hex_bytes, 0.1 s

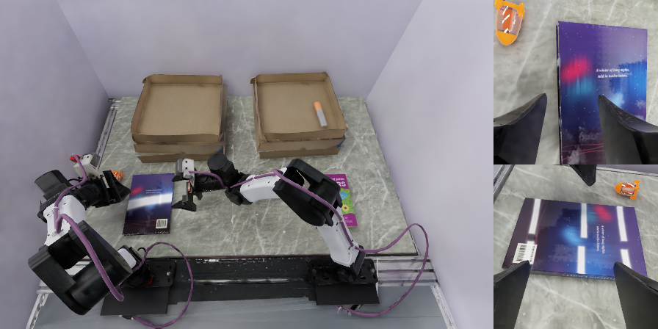R -213 759 350, -98 16 -11, -12 -7 99, 87. L -395 770 357, 20 65 74, 94 -33 3, 53. Camera 858, 2 86 52, 100 -2 0

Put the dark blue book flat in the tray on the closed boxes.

7DF7FA8108077F78080117DB7F47FE8127FF7E862E
